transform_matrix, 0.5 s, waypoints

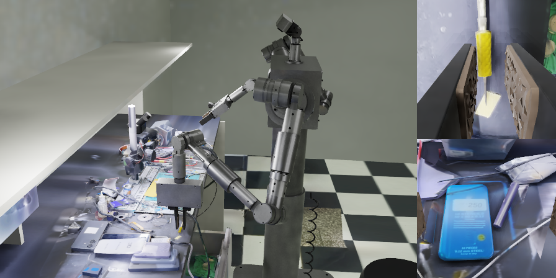R 367 -454 128, 77 -2 -63, -3 -100 0, 78. L 319 407 27, -1 0 -100, -100 1 1, 16. Camera 36 1767 843, 13 -93 -34, -99 -14 0
right matrix: 0.632 -0.025 0.774 0.367 -0.015 -1.000 -0.020 -0.454 0.774 0.002 -0.633 0.128; gripper: 0.078
left matrix: -0.009 -1.000 -0.008 0.319 -1.000 0.009 0.001 0.407 -0.001 0.008 -1.000 0.027; gripper: 0.016

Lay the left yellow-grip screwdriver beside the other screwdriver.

right matrix: 0.632 -0.024 0.774 0.367 -0.015 -1.000 -0.019 -0.453 0.774 0.000 -0.633 0.128
left matrix: 0.009 -1.000 0.000 0.319 -1.000 -0.009 0.000 0.408 0.000 0.000 -1.000 0.041; gripper: 0.015
